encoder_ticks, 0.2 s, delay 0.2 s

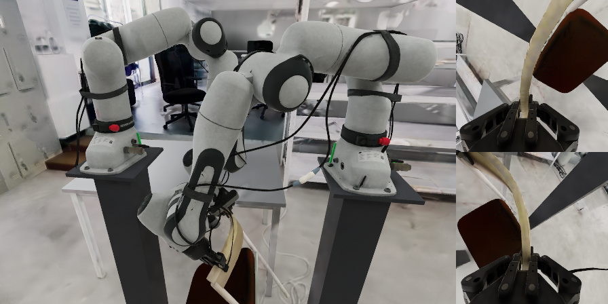R joints 119 82 -7 -77 15 121 129, -180 2 788, 18 -59 -79, -48 -75 45, 17. L joints -57 69 -16 -124 149 136 -69, 83 20 800, 31 -33 -89, -54 71 -45, 18. Camera -756 -96 1476, 90 13 -42, 14 -99 0
3401,2984,1967,1169,2216,3426,3516,17,1397,2833,1867,639,3738,3592,1260,18

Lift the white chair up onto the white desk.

3387,3008,1967,1194,2217,3421,3513,0,1400,2863,1886,683,3755,3609,1257,0
